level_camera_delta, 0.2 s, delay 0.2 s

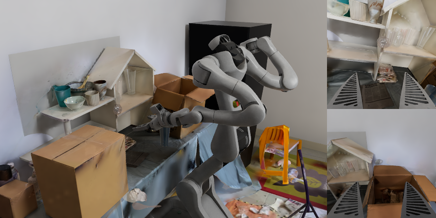R 268 391 2000, -77 37 52, 56 2 83, 118. L -123 673 1606, -68 36 64, 59 -24 77, 119. Camera 956, 0 34 94, 100 0 0

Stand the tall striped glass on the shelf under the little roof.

L547555570496538511500
